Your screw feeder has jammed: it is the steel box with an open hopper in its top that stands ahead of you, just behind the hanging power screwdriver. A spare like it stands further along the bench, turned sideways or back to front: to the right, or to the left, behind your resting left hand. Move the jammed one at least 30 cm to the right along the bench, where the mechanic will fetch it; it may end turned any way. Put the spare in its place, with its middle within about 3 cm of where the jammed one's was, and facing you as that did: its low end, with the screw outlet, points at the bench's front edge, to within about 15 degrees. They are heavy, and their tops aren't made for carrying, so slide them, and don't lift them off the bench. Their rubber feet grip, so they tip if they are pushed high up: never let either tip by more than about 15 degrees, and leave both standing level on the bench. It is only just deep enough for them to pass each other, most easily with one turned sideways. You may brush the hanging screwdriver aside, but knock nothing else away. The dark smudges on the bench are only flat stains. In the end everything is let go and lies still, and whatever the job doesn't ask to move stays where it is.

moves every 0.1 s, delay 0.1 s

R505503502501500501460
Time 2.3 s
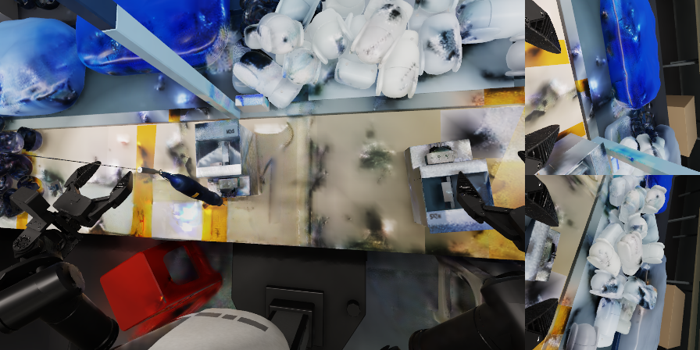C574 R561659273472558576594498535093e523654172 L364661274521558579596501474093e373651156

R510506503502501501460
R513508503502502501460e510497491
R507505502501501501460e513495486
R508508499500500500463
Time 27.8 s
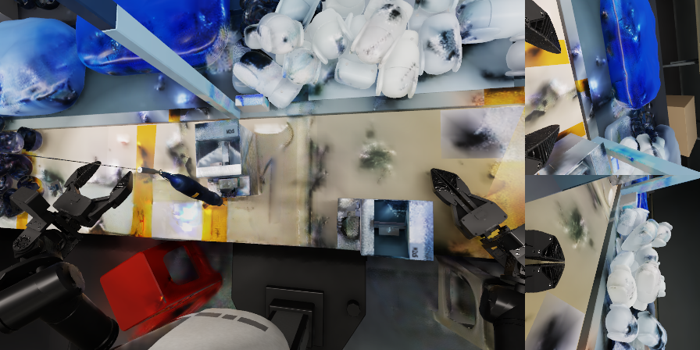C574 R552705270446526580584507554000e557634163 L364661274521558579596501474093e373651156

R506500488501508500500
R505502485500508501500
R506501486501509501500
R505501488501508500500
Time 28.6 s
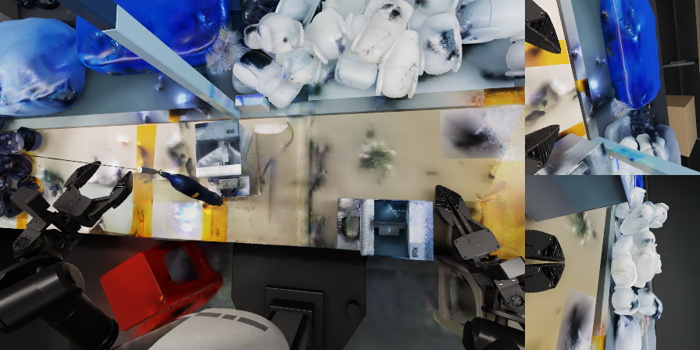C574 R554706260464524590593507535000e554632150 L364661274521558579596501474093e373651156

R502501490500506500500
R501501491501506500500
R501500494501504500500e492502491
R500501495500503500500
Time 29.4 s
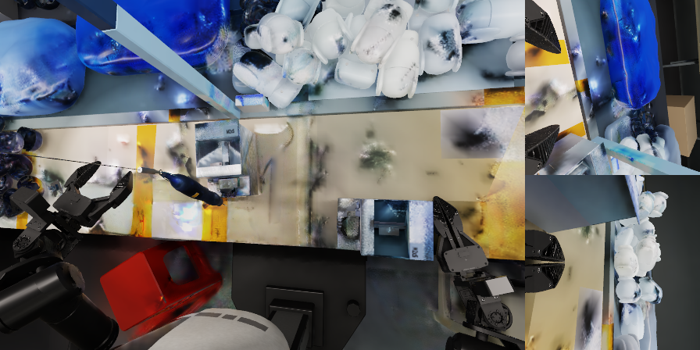C574 R553707254474523594597507525000e549632143 L364661274521558579596501474093e373651156

R501502496500503500500
R501501496500503499500
R500500496500503499500
R500501496500503500500
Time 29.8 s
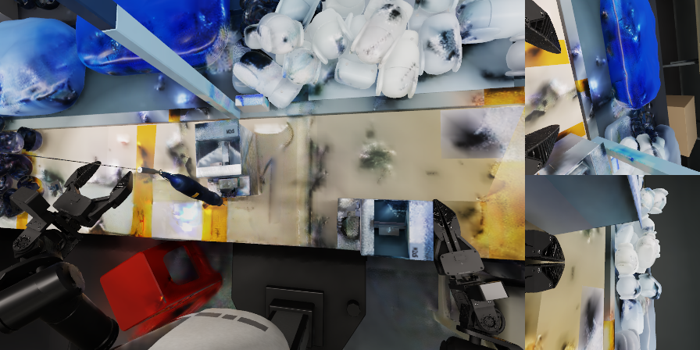C574 R552708252478523595598507521000e548632141 L364661274521558579596501474093e373651156

R501500496501503500500
R501500496501503500500
R501502496500503500500
R501502496500503500500
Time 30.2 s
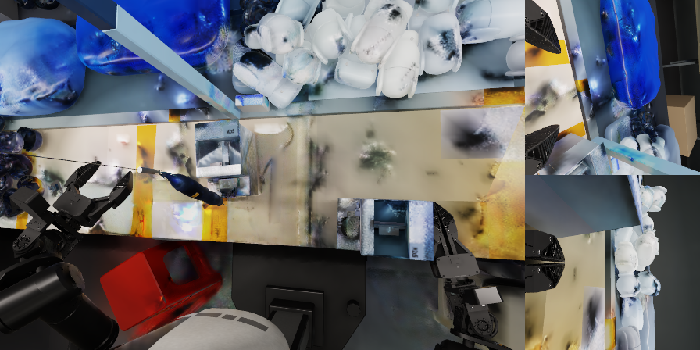C574 R552708251481522596598507518000e546632139 L364661274521558579596501474093e373651156

R500501496500503500500
R500501496
R501500498
R502500499
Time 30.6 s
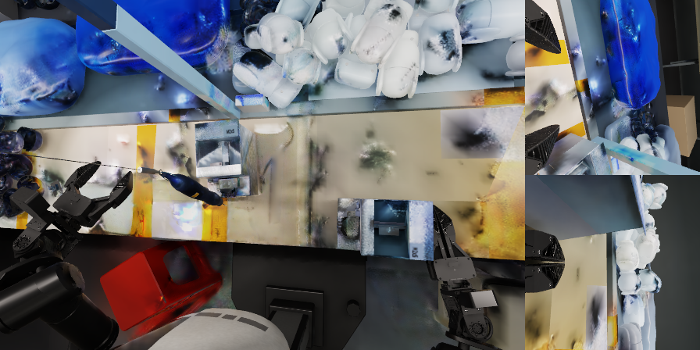C574 R551708249483522596598507516000e545632138 L364661274521558579596501474093e373651156

R502500500e496502498
R502500500
R503499501
R503499501
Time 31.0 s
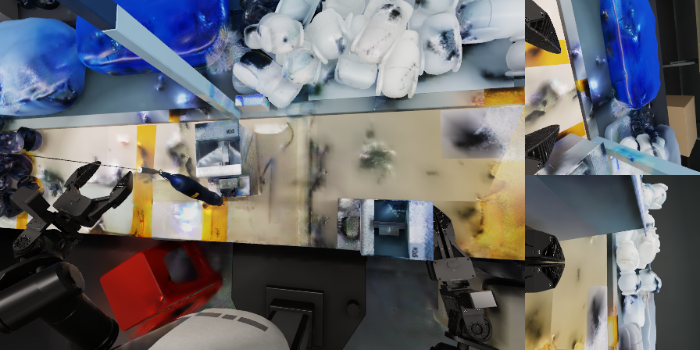C574 R551708249483522596598507516000e544633138 L364661274521558579596501474093e373651156

hold
hold
hold
hold
hold
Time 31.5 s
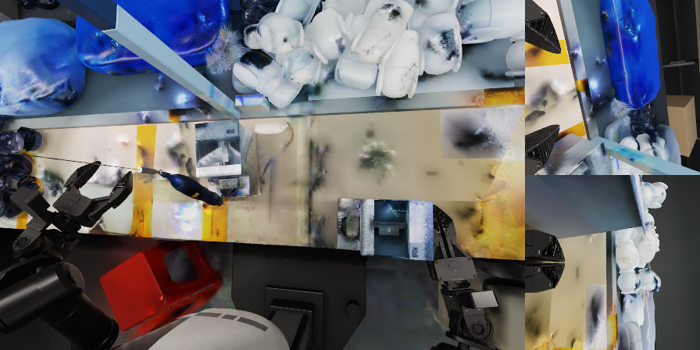C574 R552708249483522596599507515000e544633138 L364661274521558579596501474093e374652155

hold
L506508503502499499460
L512516506504498498460
L518527506504498496460
L521531507504497496460e525495478
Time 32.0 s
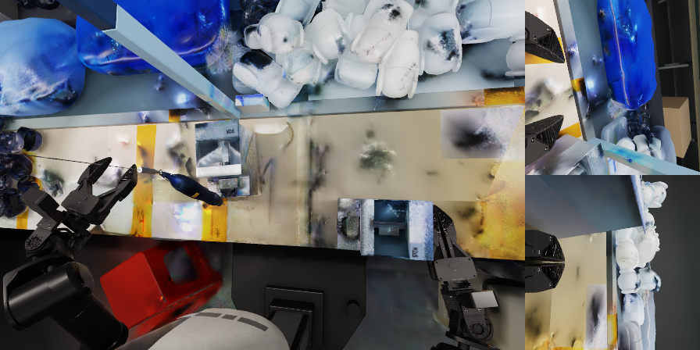C574 R552708249483522596599507515000e544633138 L366664277520554582597502475063e379652153

L518528505503498497462e511494481
L518527504503499497473
L520529507504497497486
L523534507504497496495e500493485
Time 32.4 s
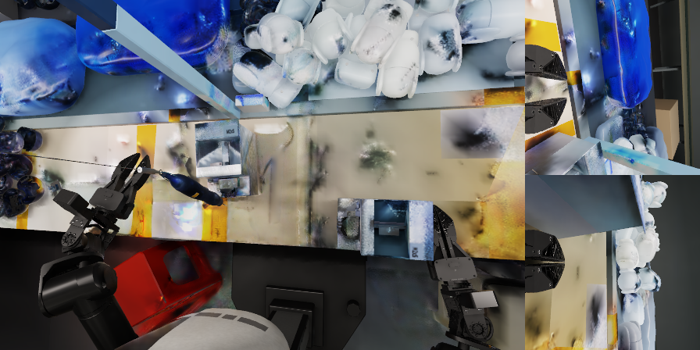C574 R552708249483522596599507515000e544633138 L374675281517546587598500480020e386650145

L516524503502499497500
L515524502502499498500
L518524508505498498500e498498496
L523534507504498497500e496499499
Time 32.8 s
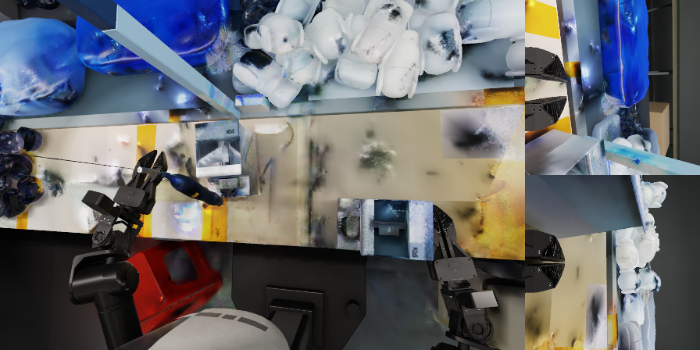C574 R552708249483522596599507515000e544633138 L380684285516539591599498484019e387649143

L516524503
L517523504503499498500
L518523510506498498500e496504508
L522532508504498497500e492505511
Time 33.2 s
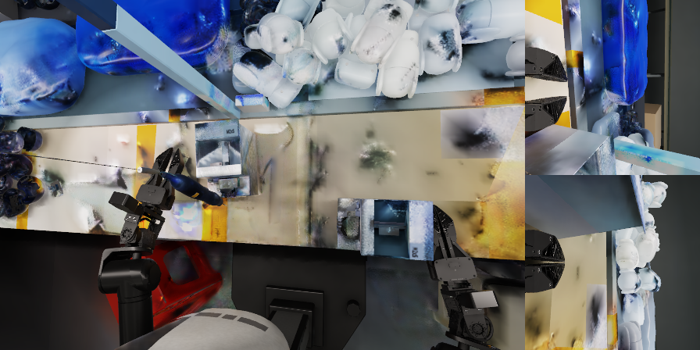C574 R552708249483522596599507515000e544633138 L387694287514532594599496487019e387649144

L516522505503499498500
L514518504503499498500
L512515505503499499500e490504511
L512516505502499499500e484503512
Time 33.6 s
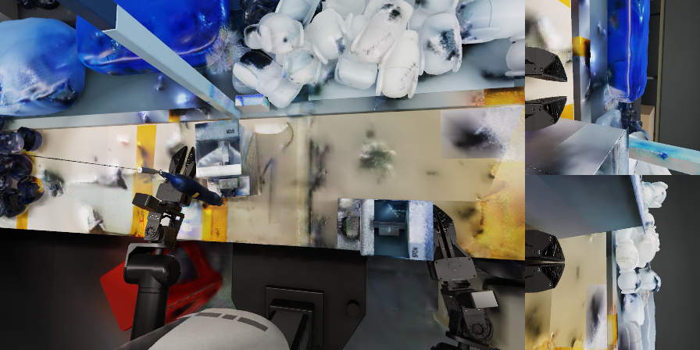C574 R552708249483522596599507515000e544633138 L392701290512527596599495489019e386651147

L511512504502500499500
L509510503
L506508503501500499500e488502509
L505505503e482501510
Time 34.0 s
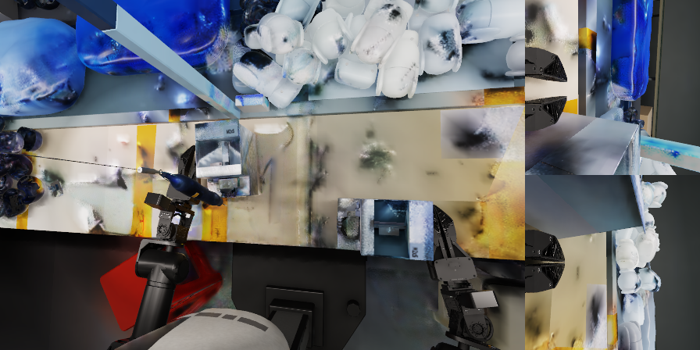C574 R552708249483522596599507515000e544633138 L394705291511524596599493490019e382652151

L506506502501501501500
L506505502
L504506502501499499500e487501510
L504504502e483500511
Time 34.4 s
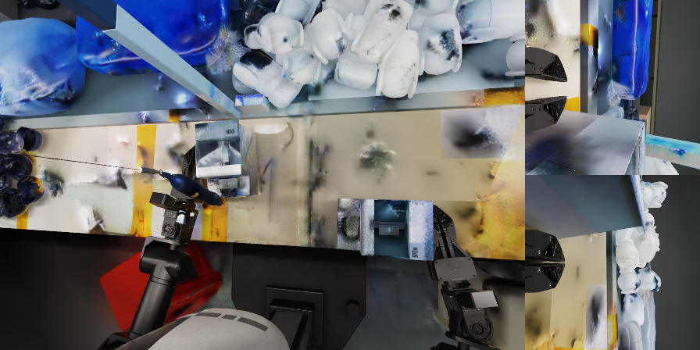C574 R552708249483522596599507515000e544633138 L396707292510523597599493491019e378652154

L505504501
L504501500
hold
Le495500503
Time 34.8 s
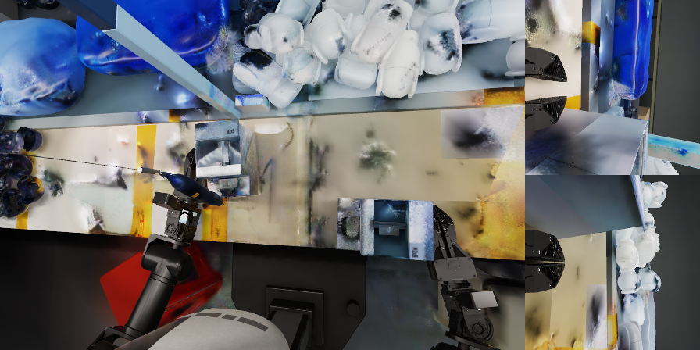C574 R552708249483522596599507515000e544633138 L397708292511523597599494490019e375652155

Le495500503
hold
hold
hold
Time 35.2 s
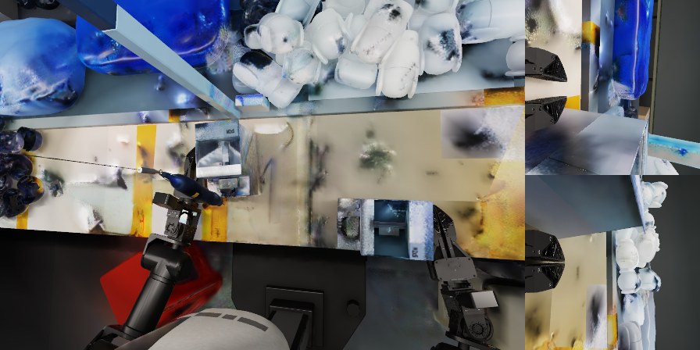C574 R552708249483522596599507515000e544633138 L397708292511523597599494490019e374652156

L503500500
L507500500501499500500
L510500502
L512500502500499500500e493501508
L516497501e489499508
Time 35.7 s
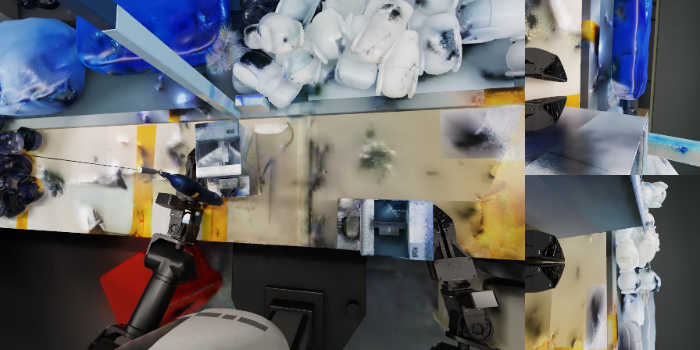C574 R552708249483522596599507515000e544633138 L398708293507522597600494494018e375652157

L522494502
L529495501
L534495500501502498500
L537495499e505503507
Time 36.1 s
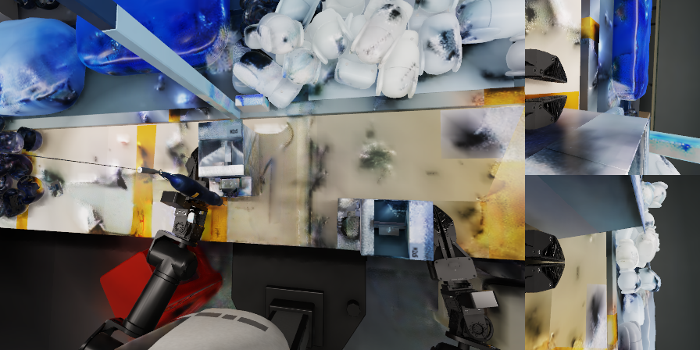C574 R552708249483522596599507515000e544633138 L402708293506523597600496495016e373653159

L539496501500501498500e504503511
L543497500e505504513
L549496499501503499500
L563498498500503499500e513506515
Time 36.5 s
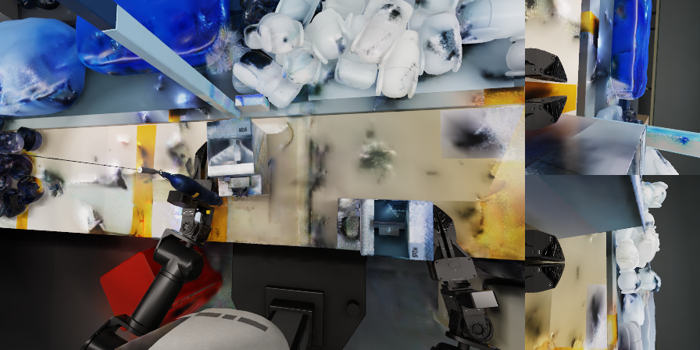C574 R552708249483522596599507515000e544633138 L406708294501522597600497499017e375653160

L559496499500503496500e508505517
L578498501499503496500e512507524
L569494500498505496500
L578497502496506496500e515506522
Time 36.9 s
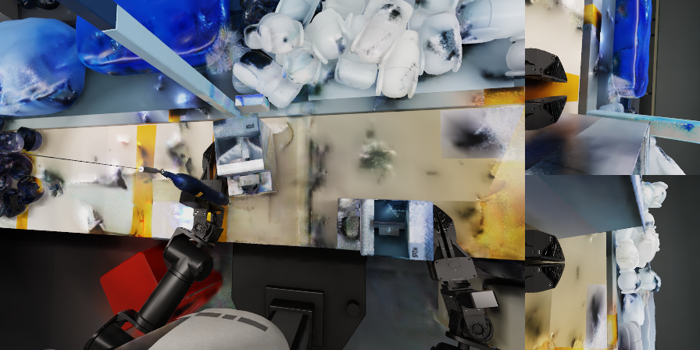C574 R552708249483522596599507515000e544633138 L412709294497525597600498504017e378655164

L570494502497506495500e508505523
L581497502496507495500e507505529
L566487504499508496500
L536498500497503499500
